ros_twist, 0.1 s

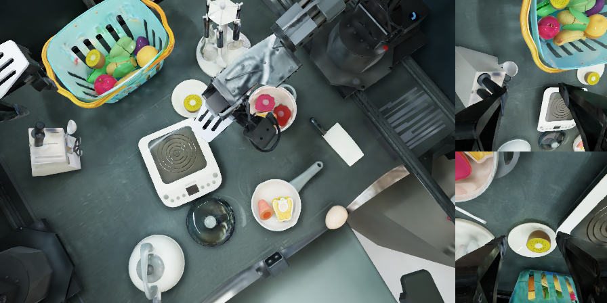R 49 -90 91, 17 -1 -99, -30 95 -6, 55. L 217 180 219, 13 -19 -97, -2 -98 19, 60. Camera -123 13 716, 13 -10 -99, -58 -81 1

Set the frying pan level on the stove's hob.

right_twist: {linear: {x: -0.263, y: -0.079, z: 0.020}, angular: {x: -0.11, y: 0.18, z: 1.37}}
right_gripper: {position: 0.052}
left_twist: {linear: {x: 0.000, y: 0.000, z: 0.000}, angular: {x: 0.00, y: 0.00, z: 0.00}}
left_gripper: {position: 0.062}
